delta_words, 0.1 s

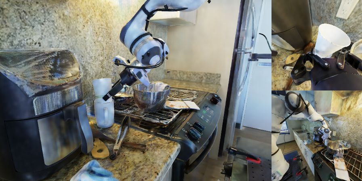R -138 219 726, -75 66 -1, 0 2 100, 81. Camera 335, 0 25 97, 100 0 0

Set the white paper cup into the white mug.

R left 5 down 8 away 7 tipaway 1 open 4
